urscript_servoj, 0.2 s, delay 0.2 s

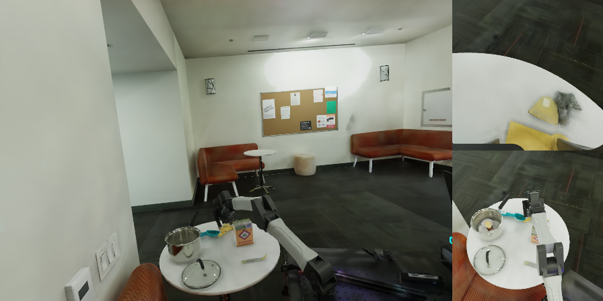R joints -47 157 143 -28 6 0, 446 -497 26, 44 -61 -66, -77 -63 7, 74. Camera 138 696 646, 21 -97 -14, -98 -20 -9
servoj([-0.8139, 2.7386, 2.4945, -0.4818, 0.1024, -0.0037])
rq_move(0)

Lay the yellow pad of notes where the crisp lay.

servoj([-0.8148, 2.7451, 2.4656, -0.4636, 0.1021, -0.0052])
